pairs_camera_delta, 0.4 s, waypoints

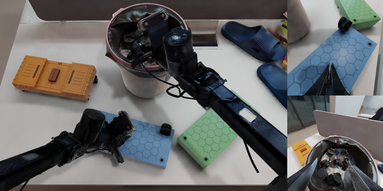R 9 -159 695, -45 -56 69, 87 -45 21, 70. L -55 138 829, 64 5 77, 44 79 -42, 0. Camera 855, -2 -45 -89

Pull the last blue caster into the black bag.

R: position x=+12 y=+31 z=-9 rotation rx=-3.2 ry=+2.1 rz=-4.4 grip=+1 | L: position x=-15 y=+23 z=+11 rotation rx=-2.6 ry=-3.0 rz=+1.0
